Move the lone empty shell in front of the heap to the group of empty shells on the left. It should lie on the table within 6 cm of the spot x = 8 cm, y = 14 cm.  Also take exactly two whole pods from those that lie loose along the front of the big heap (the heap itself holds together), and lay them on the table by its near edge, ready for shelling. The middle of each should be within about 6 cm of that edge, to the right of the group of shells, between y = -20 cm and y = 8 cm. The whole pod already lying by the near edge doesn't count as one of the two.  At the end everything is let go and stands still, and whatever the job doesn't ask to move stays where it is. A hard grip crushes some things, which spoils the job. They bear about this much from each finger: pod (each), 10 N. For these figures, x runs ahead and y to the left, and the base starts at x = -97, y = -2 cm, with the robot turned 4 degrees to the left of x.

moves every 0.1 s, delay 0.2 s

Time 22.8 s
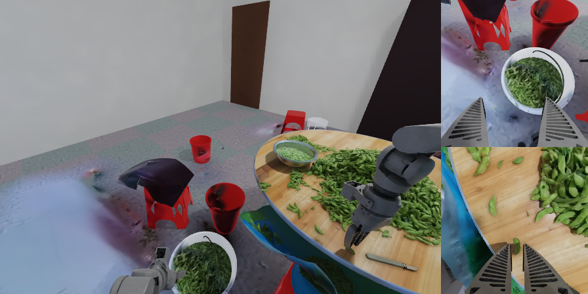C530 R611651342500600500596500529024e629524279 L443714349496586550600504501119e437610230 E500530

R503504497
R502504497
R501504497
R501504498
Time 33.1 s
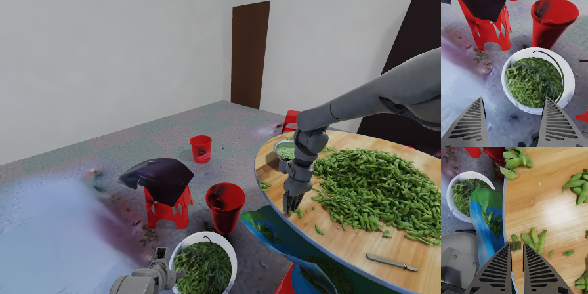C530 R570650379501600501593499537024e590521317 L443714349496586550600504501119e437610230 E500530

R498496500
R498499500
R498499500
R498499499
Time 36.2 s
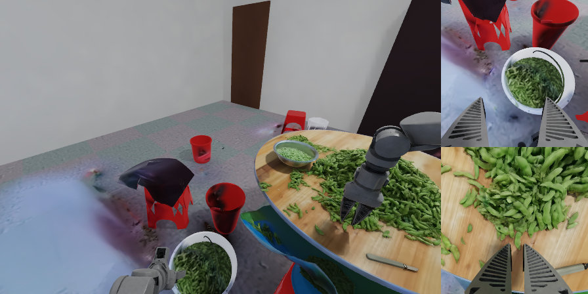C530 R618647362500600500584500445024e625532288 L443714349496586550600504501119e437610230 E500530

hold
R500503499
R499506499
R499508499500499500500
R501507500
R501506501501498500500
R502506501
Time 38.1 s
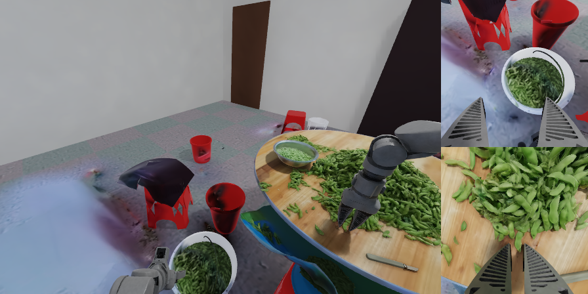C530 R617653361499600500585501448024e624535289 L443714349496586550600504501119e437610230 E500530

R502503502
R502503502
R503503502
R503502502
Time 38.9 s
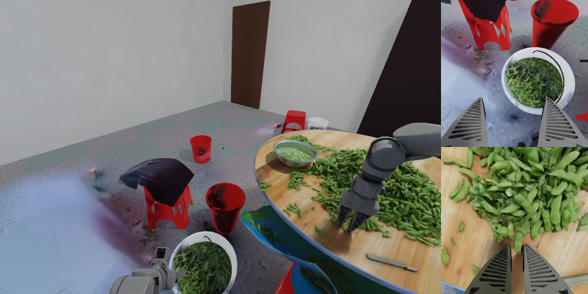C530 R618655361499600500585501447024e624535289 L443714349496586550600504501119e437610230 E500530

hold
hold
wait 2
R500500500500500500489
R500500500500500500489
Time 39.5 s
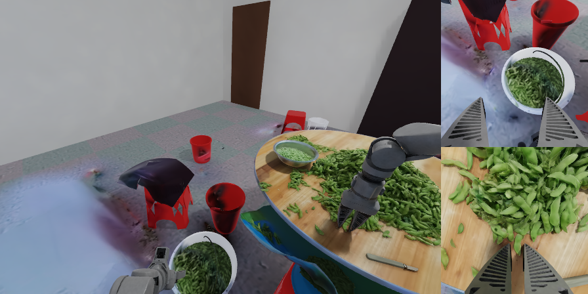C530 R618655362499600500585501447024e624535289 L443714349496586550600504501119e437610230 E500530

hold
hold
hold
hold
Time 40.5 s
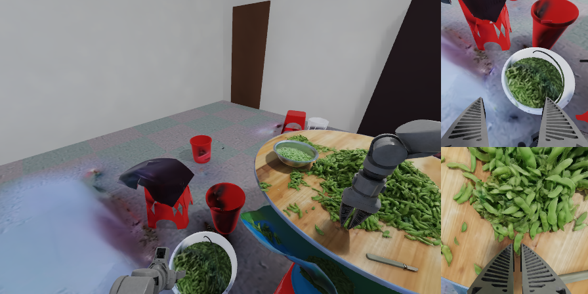C530 R618651362500600501585500447014e625534288 L443714349496586550600504501119e437610230 E500530

R498495497
R498499497
R498500497
R499500497
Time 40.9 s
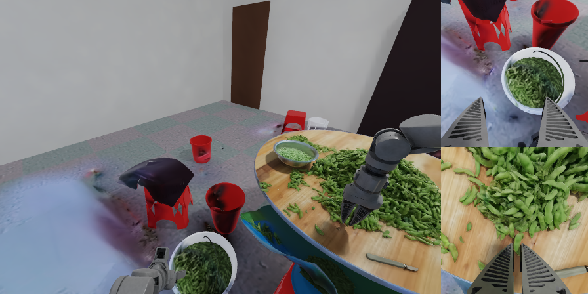C530 R618648362500600501585501447014e625532287 L443714349496586550600504501119e437610230 E500530

R499500497
R499500497
R500500498
hold
hold
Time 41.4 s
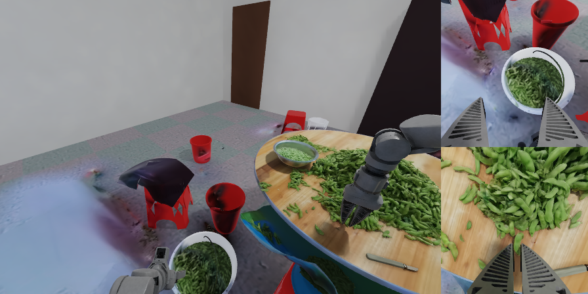C530 R617648361499600500585501447014e625532287 L443714349496586550600504501119e437610230 E500530

hold
R498500498500493500500
R495500497500487500500
R494499498500483500500
R493499499500481500500
R494500498500482500500
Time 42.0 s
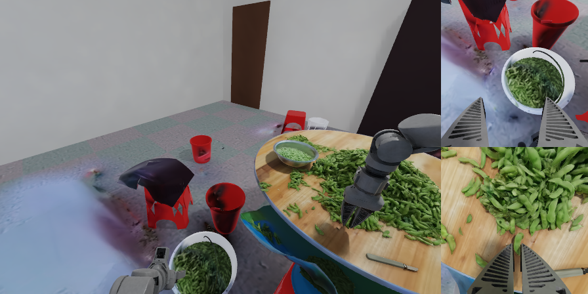C530 R616648360500600500592500461014e625532288 L443714349496586550600504501119e437610230 E500530

R495501497500482500500
R493501496499481500500
R492501496499482500500
R492501496499482501500
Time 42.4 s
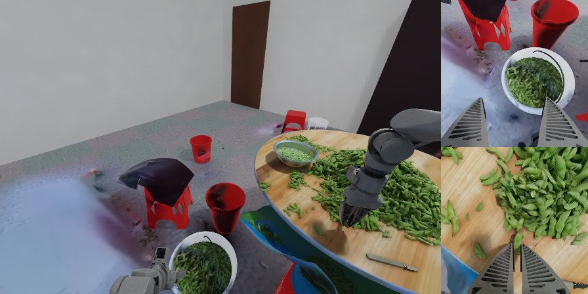C530 R615648360500600500599500487014e624532290 L443714349496586550600504501119e437610230 E500530

R493501496500482501500
R493502495500481500500e500492501
R492501496499481501500e499489501
R491496504501482501500
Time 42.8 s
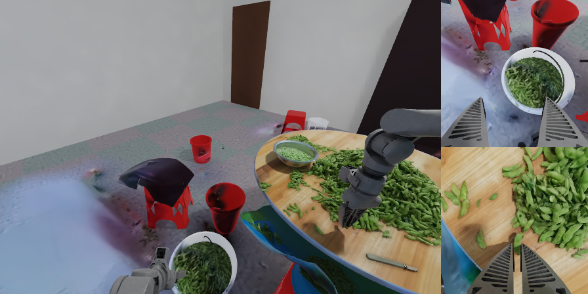C530 R614649356501600499599499514014e623531291 L443714349496586550600504501119e437610230 E500530

R492498502501482500500
R493500500501482501500
R492499500501482501500
R492499500501482501500e500487498
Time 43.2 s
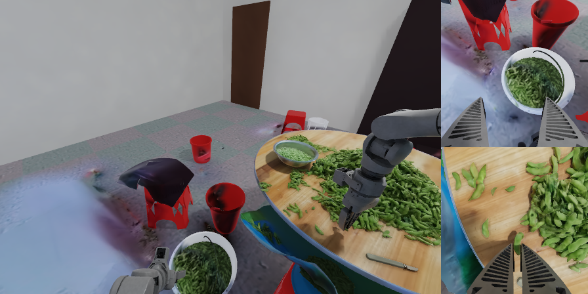C530 R612648357501600499592500539014e623528290 L443714349496586550600504501119e437610230 E500530

R491499500501481501500e500486499
R490495506502480501500
R490497503501481501500
R491499501500482501500
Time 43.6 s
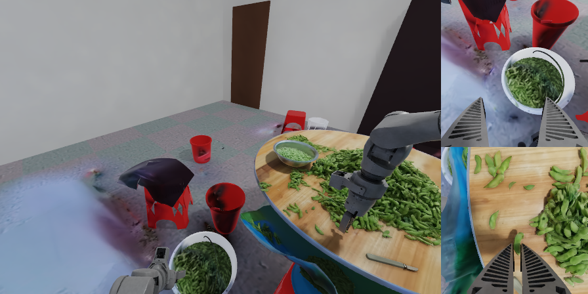C530 R611649355501600499581500559014e624524289 L443714349496586550600504501119e437610230 E500530

R491499501500481501500
R492499501501481501500
R491498500501481501500
R491498500501480501500
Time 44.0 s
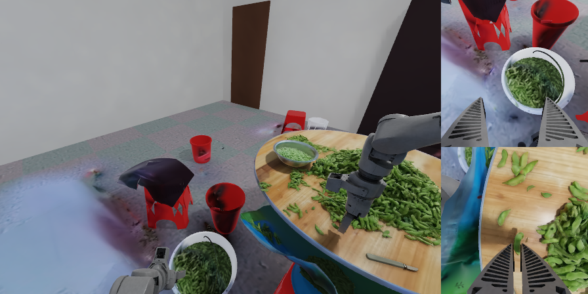C530 R609649355501600499560500580014e624521288 L443714349496586550600504501119e437610230 E500530

R491499500500480501500
R490499500500481501500
R491499499500482501500
R491499498500481501500e504503493
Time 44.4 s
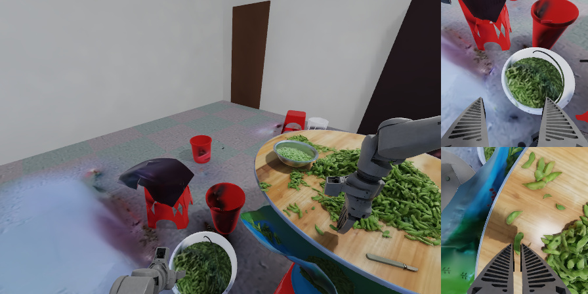C530 R607649354501600500536500593014e625519286 L443714349496586550600504501119e437610230 E500530

R492499498500481500500e505506492
R491501496500482501500
R491502496500482501500
R492501497500481501500
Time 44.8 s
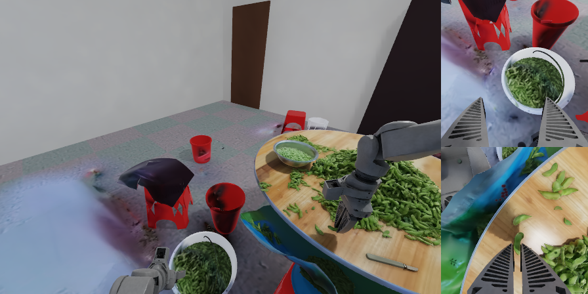C530 R605648353501600500511500599014e626519285 L443714349496586550600504501119e437610230 E500530

R492500497500481501500
R492500497499481501500e504508494
R492500497499481501500e504511494
R493504493499482501500
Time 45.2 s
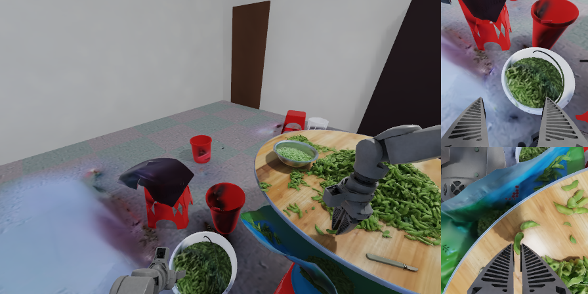C530 R603648353501600501484499599014e627519283 L443714349496586550600504501119e437610230 E500530

R495503494500481500500
R496502495500481500500
R494501498500482501500e502509498
R495502499500487500500e502512497
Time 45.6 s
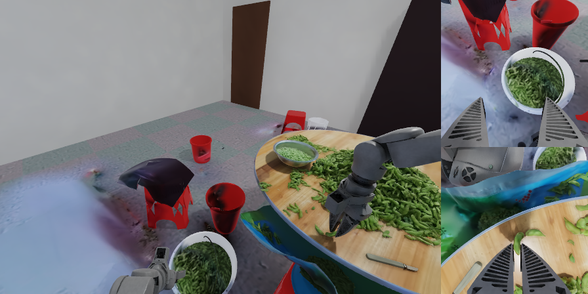C530 R601649351501600501459500591014e628521282 L443714349496586550600504501119e437610230 E500530

R496507494499493500500
R496506494499495500500
R495504496499495501500
R496503497499496501500
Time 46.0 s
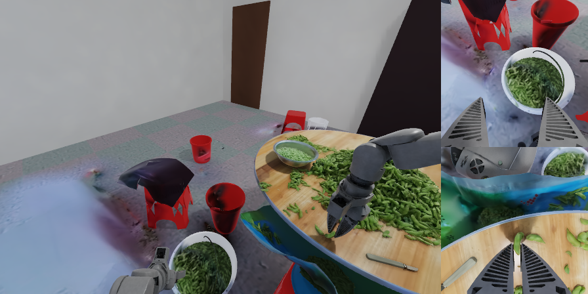C530 R600650351501600501448500585014e628524281 L443714349496586550600504501119e437610230 E500530

R498503499e501509498
R499504500e501509498
R500507495
R501505497
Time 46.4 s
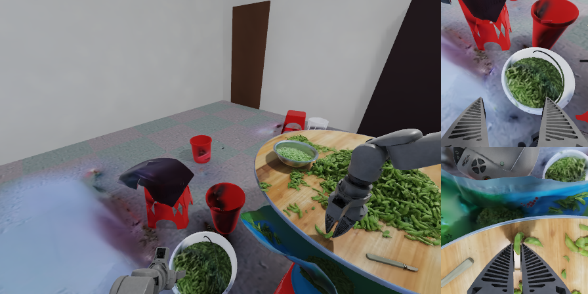C530 R599651351500600501445499584014e628525281 L443714349496586550600504501119e437610230 E500530

R501503499
R500503499
R500503500
R500504500
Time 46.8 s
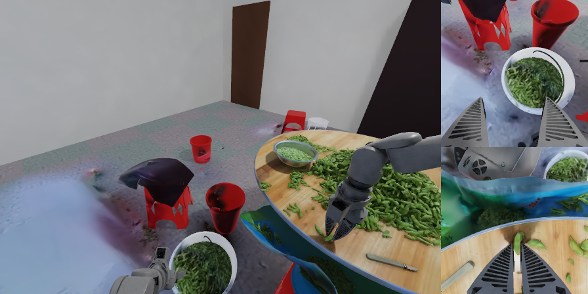C530 R599652350499600500445500584014e628526281 L443714349496586550600504501119e437610230 E500530

R500504500
R500503500
R501503501
R501503501
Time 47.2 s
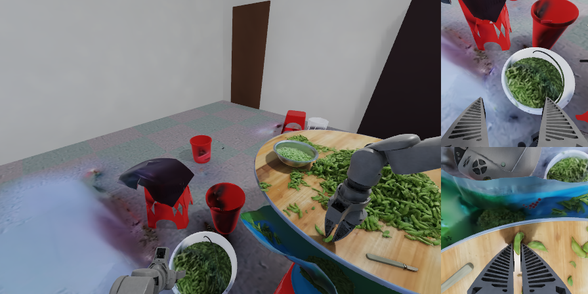C530 R599654350499600500445500584014e628526282 L443714349496586550600504501119e437610230 E500530

R501502500
hold
hold
hold
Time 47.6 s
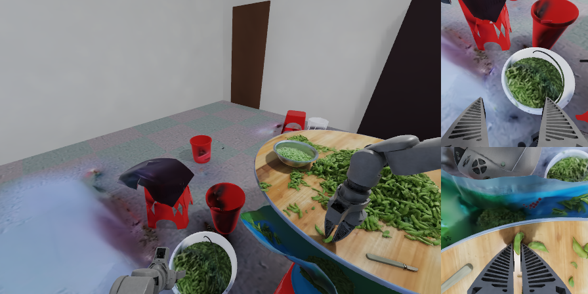C530 R599654350500600500445500583014e628526282 L443714349496586550600504501119e437610230 E500530

hold
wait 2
R499500500500499500511
R499500500500499500511
R499500500500500500507
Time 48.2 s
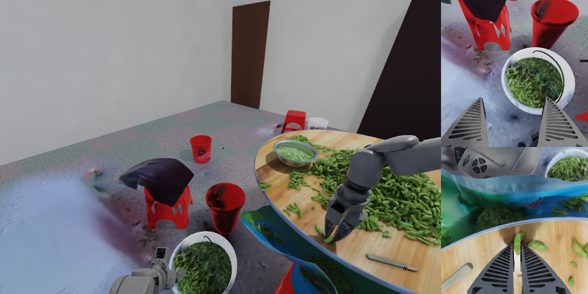C530 R599654350500600500445500583016e628527282 L443714349496586550600504501119e437610230 E500530

hold
hold
hold
hold
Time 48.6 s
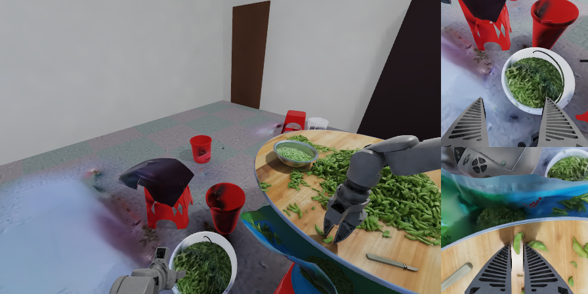C530 R599654350500600500445500583024e628526282 L443714349496586550600504501119e437610230 E500530

R500495500
R500490500
R500486500
R500485499
R500484499
R500484500
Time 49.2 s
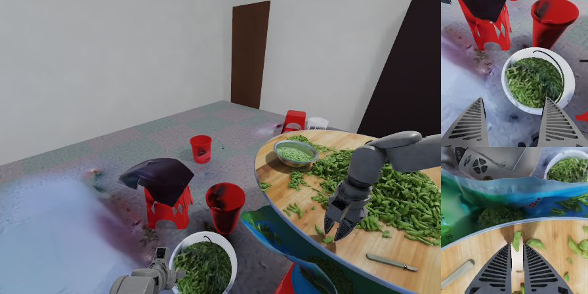C530 R599650350500600500444500583024e628525281 L443714349496586550600504501119e437610230 E500530

R499485499
R499491498
R499496499
R499499498
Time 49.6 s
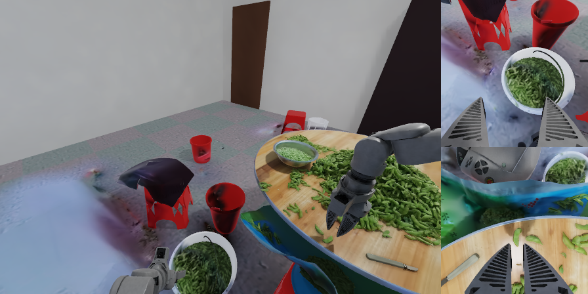C530 R599645351501600501445500583024e629524279 L443714349496586550600504501119e437610230 E500530

R499500498
R500500498
R500500498
hold
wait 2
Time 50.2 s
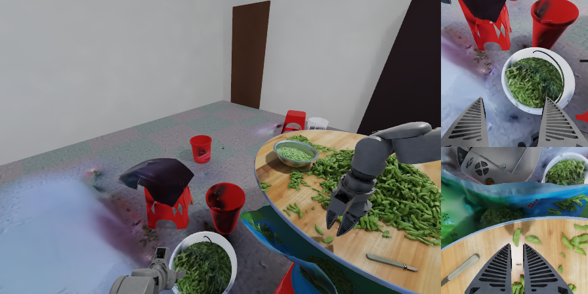C530 R599644350500600500444500583024e629524279 L443714349496586550600504501119e437610230 E500530

R504500502e500500499
R516500508501501499500e500502499
R532500516503503499500e501504498
R548499520503504499500e501506497
R560498520503504498500e501507497
R568497516504505498500e501508497
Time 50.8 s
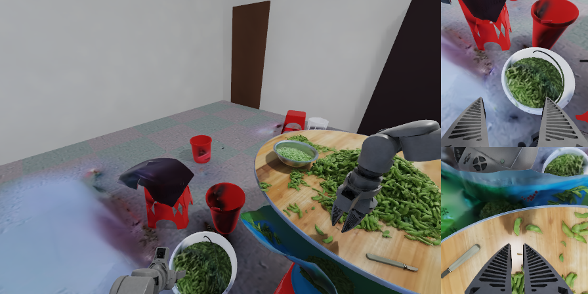C530 R610644356501600503447498585024e629525278 L443714349496586550600504501119e437610230 E500530

R572496509503505498500e502508496
R573494501502505497500e501508497
R568494495502505497500e501508496
R558494491501505497500e501507496
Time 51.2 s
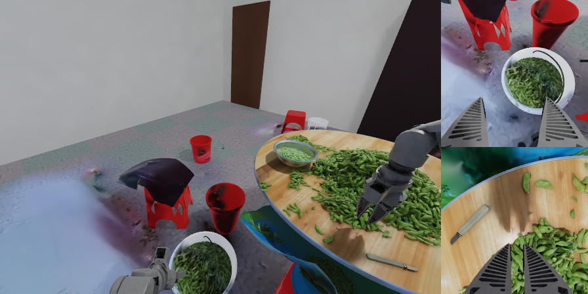C530 R639641360504600507453496588024e630528277 L443714349496586550600504501119e437610230 E500530

R544495490501504498500e501505498
R527497492e501503498
R512499496e500502500
R504500500
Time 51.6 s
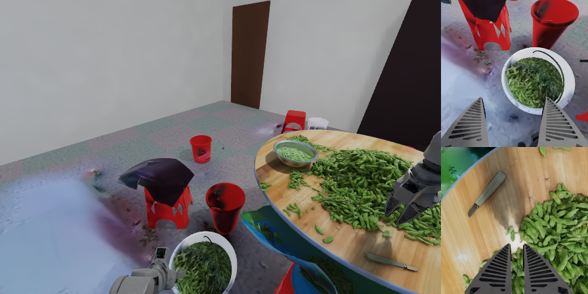C530 R656639357507599508458495591024e630530276 L443714349496586550600504501119e437610230 E500530

R502501501
hold
hold
hold
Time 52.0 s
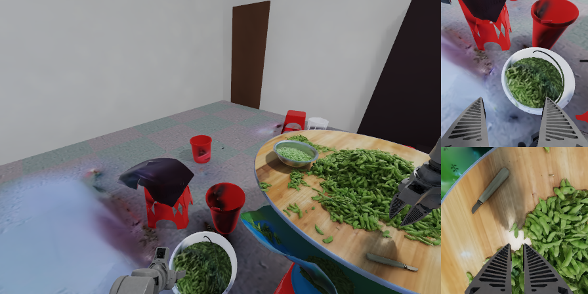C530 R657639357507599508458496591024e630530276 L443714349496586550600504501119e437610230 E500530

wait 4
R500506500
R500511500
R500513499
R500513500
R501512500
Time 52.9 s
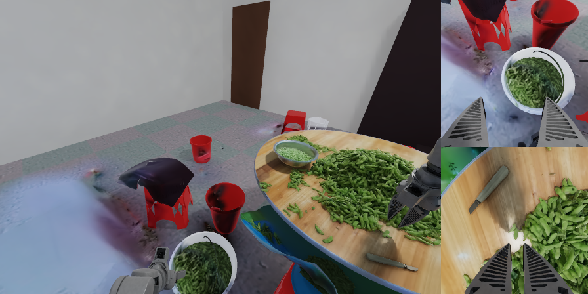C530 R657643357506599508457495590024e630531277 L443714349496586550600504501119e437610230 E500530

R501510500499500499500
R501508501
R501507501
R500507500
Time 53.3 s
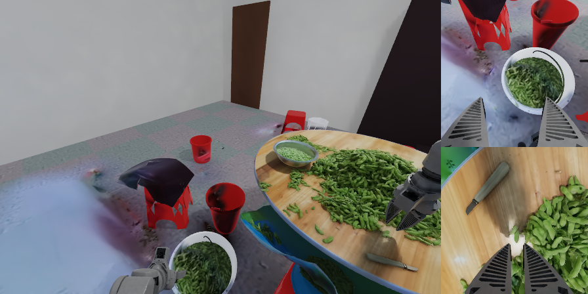C530 R657647357508599507457497590024e630532278 L443714349496586550600504501119e437610230 E500530

R499507500
R500506501
R500505501
R500505501
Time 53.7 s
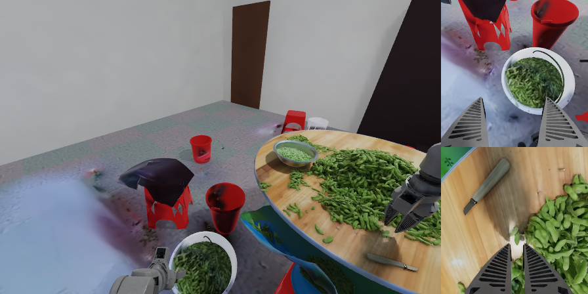C530 R657649357508599507456497590024e629533279 L443714349496586550600504501119e437610230 E500530

R500505501
R500504501
R500504501
R500503501
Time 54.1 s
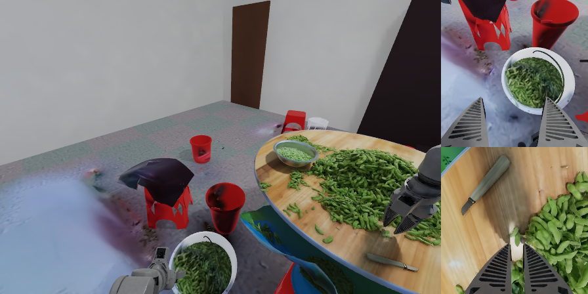C530 R657651357508599507456497590024e629534280 L443714349496586550600504501119e437610230 E500530

R499503501
R499503502
R500502502
R500502501
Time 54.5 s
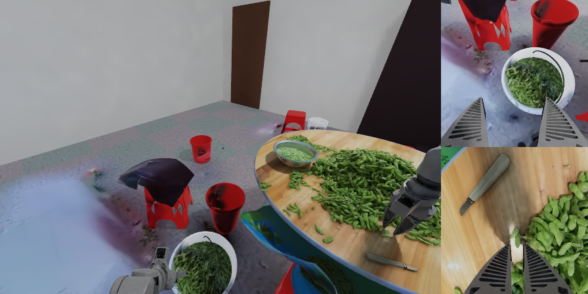C530 R657653357508599507456497590024e629535280 L443714349496586550600504501119e437610230 E500530

R500503501
R500503501
R500503501
R499502501
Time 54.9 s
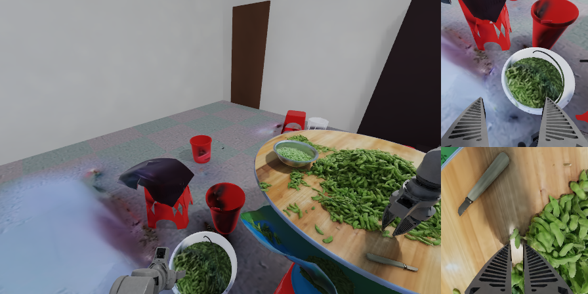C530 R657654357508599507456497590024e628535280 L443714349496586550600504501119e437610230 E500530

R499502501
R500503501
R499502501
hold
